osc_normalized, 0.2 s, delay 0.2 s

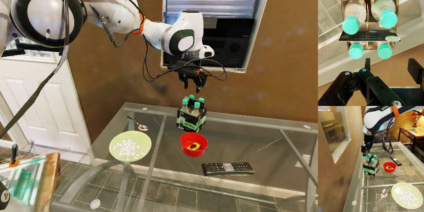R 770 239 208, 21 13 -97, -47 88 2, 62. Camera 338 -379 544, 33 80 -51, 93 -38 1

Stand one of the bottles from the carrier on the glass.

[0.000, -0.001, 0.003, 0.009, 0.001, 0.005, -0.41]
